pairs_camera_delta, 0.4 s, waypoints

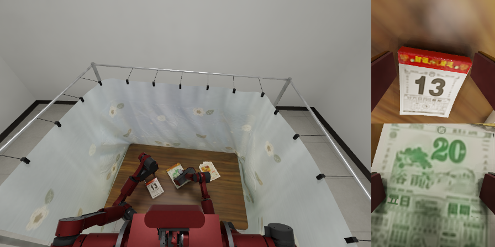R -51 414 1264, -41 23 88, 75 -47 47, 87. L -276 417 1210, -1 71 70, 74 -47 48, 68. Camera 1236, 3 -69 -72

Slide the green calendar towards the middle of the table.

R: position x=-20 y=-13 z=+11 rotation rx=+0.1 ry=-0.9 rz=-0.8 grip=-1 | L: position x=+0 y=+0 z=+0 grip=-1
